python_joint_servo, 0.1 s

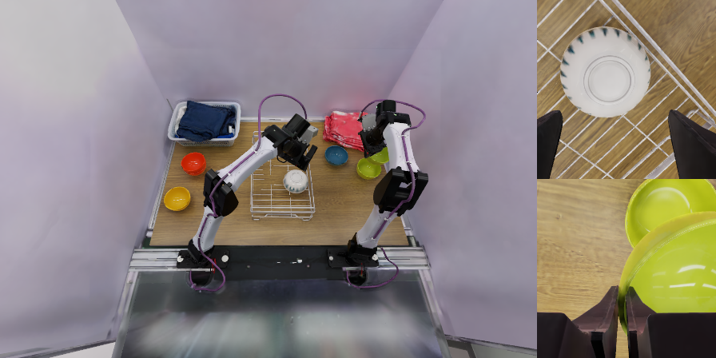R joints -10 109 107 -70 -2 -25, 393 -384 184, 33 -3 -95, 23 -97 11, 5. L joints -46 124 129 -61 7 -9, 336 -84 202, 30 -49 -82, -67 -72 18, 75. Camera -165 49 952, 49 -1 -87, -1 -100 1
right.servo_j([-0.179, 1.897, 1.874, -1.213, -0.031, -0.433])
right.gripper.move(0.005)
left.servo_j([-0.809, 2.156, 2.248, -1.059, 0.124, -0.155])
left.gripper.move(0.075)

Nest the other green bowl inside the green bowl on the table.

right.servo_j([-0.198, 1.919, 1.771, -1.129, 0.013, -0.496])
right.gripper.move(0.000)
left.servo_j([-0.841, 2.257, 2.416, -1.203, 0.059, -0.089])
left.gripper.move(0.074)
